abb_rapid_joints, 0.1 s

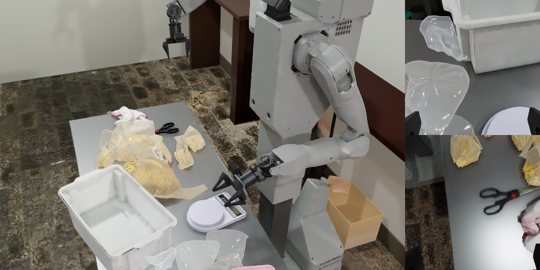R joints -39 -125 64 118 -42 6 61, 281 -535 388, 9 41 -91, 98 -21 0, 89. L joints -30 3 4 -126 3 27 1, 448 252 183, 93 1 -37, 1 -100 -1, 89. Torso joints -135. Base. Head 0 55. Camera 1048 1352 1315, -36 -74 -56, -90 43 0
T_ROB_R: MoveAbsJ [-39.0,-125.4,64.5,117.9,-41.9,6.1,61.0], vmax, fine, tool0;
T_ROB_R: g_MoveTo 89.3;
T_ROB_L: MoveAbsJ [-30.5,2.7,3.6,-125.8,3.1,27.0,1.0], vmax, fine, tool0;
T_ROB_L: g_MoveTo 89.0;
Set_torso [-135.0];
Set_base [0.0,0.0,0.0];
Set_head [0.0,55.3];

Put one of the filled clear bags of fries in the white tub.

Set_base [8.9,4.8,1.0];
